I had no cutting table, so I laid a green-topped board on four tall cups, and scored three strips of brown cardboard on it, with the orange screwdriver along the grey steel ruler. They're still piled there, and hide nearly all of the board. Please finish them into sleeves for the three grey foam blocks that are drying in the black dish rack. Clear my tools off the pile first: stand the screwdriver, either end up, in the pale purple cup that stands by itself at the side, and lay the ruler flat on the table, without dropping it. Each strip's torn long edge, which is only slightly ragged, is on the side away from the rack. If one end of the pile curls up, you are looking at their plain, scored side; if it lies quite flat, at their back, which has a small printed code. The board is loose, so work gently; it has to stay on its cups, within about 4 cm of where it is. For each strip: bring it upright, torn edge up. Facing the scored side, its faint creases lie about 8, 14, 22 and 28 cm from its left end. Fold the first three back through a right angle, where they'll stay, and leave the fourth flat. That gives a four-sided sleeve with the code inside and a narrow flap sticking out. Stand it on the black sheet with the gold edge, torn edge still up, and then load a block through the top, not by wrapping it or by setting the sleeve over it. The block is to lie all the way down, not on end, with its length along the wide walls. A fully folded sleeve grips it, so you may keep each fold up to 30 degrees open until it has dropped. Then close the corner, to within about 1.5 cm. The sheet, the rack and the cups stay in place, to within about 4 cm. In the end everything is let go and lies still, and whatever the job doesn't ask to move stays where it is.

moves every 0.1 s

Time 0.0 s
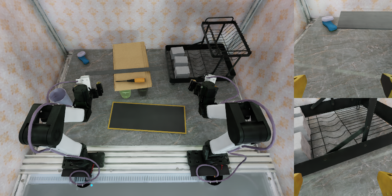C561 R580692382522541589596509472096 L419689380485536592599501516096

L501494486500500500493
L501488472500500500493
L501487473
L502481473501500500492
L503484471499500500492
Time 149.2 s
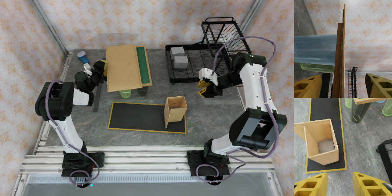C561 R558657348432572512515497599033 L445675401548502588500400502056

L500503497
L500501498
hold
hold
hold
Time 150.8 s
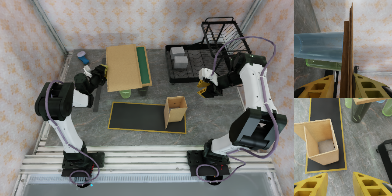C561 R558657348432572512515497599033 L445677399548504588500400505024

L499490498
L500489499
L500490499
L500490499
L500490499
L500490500
L500493500
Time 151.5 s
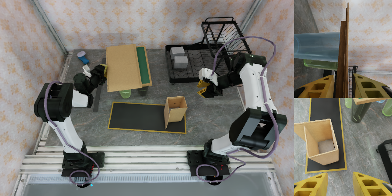C561 R558657348432572512515497599033 L444675399548502588500400503024

L500497500
hold
hold
L501500500500500500476
L501501500499500500476
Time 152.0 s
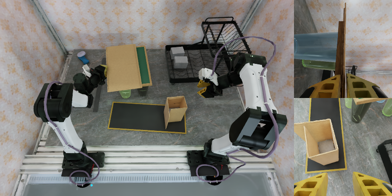C561 R558657348432572512515497599033 L444675399548502588500400502008

L500501500499500500492
L500501500
hold
hold
hold
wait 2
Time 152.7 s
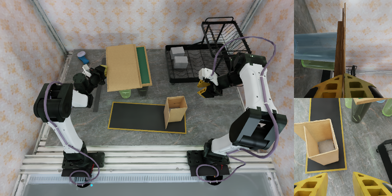C561 R558657348432572512515497599033 L444674399548501588500400502002

hold
L500502501
hold
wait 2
R498498501500500502500 L495491500
R495496501501501504500 L489481499
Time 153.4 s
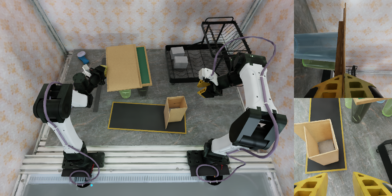C561 R558657348431571512515497599033 L444674399548503588500400503002

R493494502501501505500 L491469498500505507498
R492492502501501506500 L497462498500509514498
R491492502501502506500 L505459499500513521498
R491491502501502506500 L509464498498515524498
R490491502501501506505 L510475495496515526498
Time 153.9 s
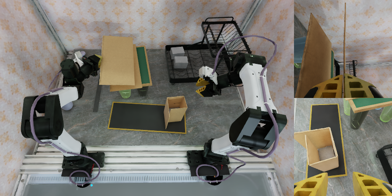C561 R556655348427567514516498599034 L442654398555508583517402497002

R490490502502501506505 L510484493494515526498
R490490503502501506500 L511490490494515526498
R490489503503502506500 L511490488496516527498
R490489503503502506500 L511488486497516527498
R490489503503502507500 L512486485499516527498
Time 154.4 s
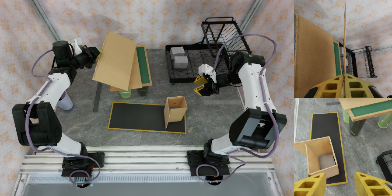C561 R553653349422561515518500598037 L445643397562527573547412494002

R490488502503501507500 L515485482501516526498
R489488501503501506500 L517488480502516526498
R489488501504501506505 L520489478502517526498
R489488501504501506505 L520488479504517526498
R490487501504502506500 L518489479505516526498
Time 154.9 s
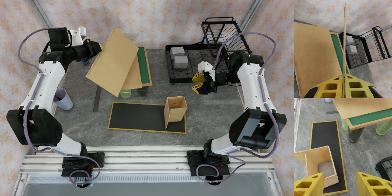C561 R550650351418555516520500598041 L450633390565541564568430477002

R489487500504502506500 L517494480505515526498
R489488499504502507500 L518499480505514526498
R489489498503501507500 L519500480506514526498
R490490498503501507500 L519500480507514525498
R489490499503501507500 L518498480509514525498
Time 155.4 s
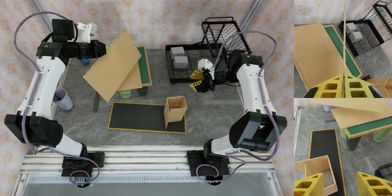C561 R547646352415549519521500598041 L458628382562553557578455457002

R489490498503501507505 L518498479511513525498
R489490498503501506505 L520497476513513524498
R490490498503502506500 L521496474515513523498
R490490499503502507500 L520493474516513523498
R490490499503502507500 L520496475514515520498
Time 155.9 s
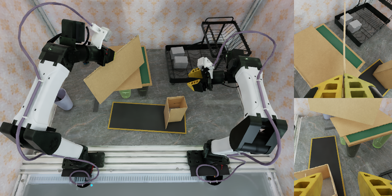C561 R544643352412543521524501597046 L468624371558559556576484437002

R490490500503501507500 L520502477511516517498
R489490500503501507500 L520504478507520512498
R489490500503501507500 L522504476504523508498
R489489499504501507505 L524502473502526504498
R489489500504501507505 L529498470502530502498
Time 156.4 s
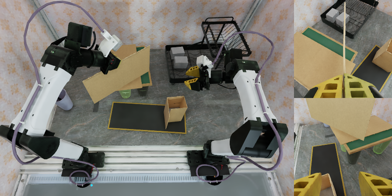C561 R541641353409536522525503597049 L475625362563562546560498420002

R488489501504501507500 L532495469501532500498
R487490502504501506500 L534497469500532500498
R485491502504495505500 L534503470498532500498
R484491503505489503500 L534507469496533501498
R480493505504484502500 L525508478496524500498
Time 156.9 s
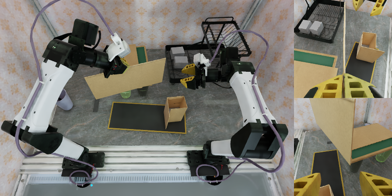C561 R535638355406530518520503598050 L485621351576561523529501404002

R478495505504481501500 L517507486496516500498
R477498496502483501500 L510507491496509500498
R478498489502485501500 L508506495496507500498
R486497488502490501500 L508505497497505500498
R487497490502492501500 L509505499497505499498
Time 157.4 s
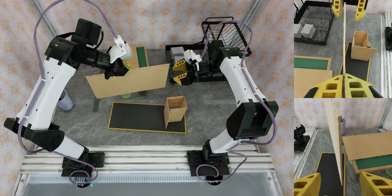C561 R528638356405530501501501600050 L486622348577561516520501402002

R488498493501493501500 L507506500497504500498
R487499493500492501500 L505504500498502500498
R491498495500494501500 L502501499
R492499495500495501500 L501499498
R492498494500495501500
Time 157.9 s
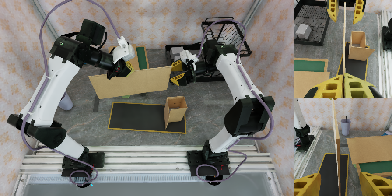C561 R524638355405530494494501600050 L488623348578562513518498402002

R490498494500494501500
R489498495500494501500
R491499495500495501500
R494499495500497501500
R497498496
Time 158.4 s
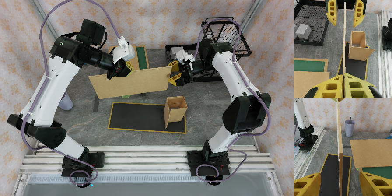C561 R521638354405530489489500599050 L488623348578562513517498402002

R498498497
R498498497
R498498497
R498499497
R499499498
hold
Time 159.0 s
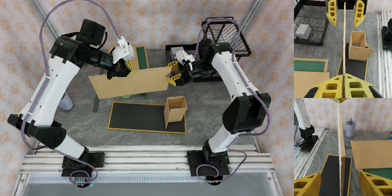C561 R521638353405529489488500599050 L488623348578562513517498402002

hold
hold
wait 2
L500501502
hold
hold
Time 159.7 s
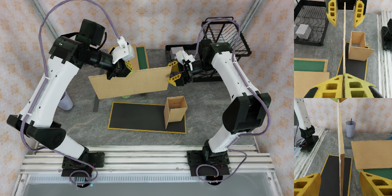C561 R521638353405529488488501599050 L488623348578562513518498402002

R500500500500500500460
R500500500500500500460
R500500500500500500468
R500500500500500500488
hold
